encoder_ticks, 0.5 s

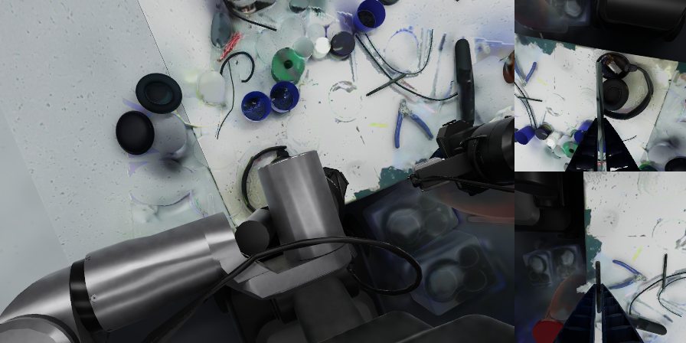R joints -61 -91 69 -133 96 -71 58, 235 -265 185, -7 4 -100, 100 6 -7, 5. L joints -88 45 -77 -117 -93 -68 -14, 271 -10 206, -7 -23 -97, -23 95 -21, 7. Camera 357 104 843, -4 -7 -100, -34 -94 7
1355,1016,2831,530,3138,1242,2705,5,1052,2557,1171,720,991,1276,1885,7

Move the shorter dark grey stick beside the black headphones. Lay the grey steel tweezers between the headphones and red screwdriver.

1354,1016,2829,529,3138,1240,2707,0,1053,2568,1168,716,993,1284,2055,0
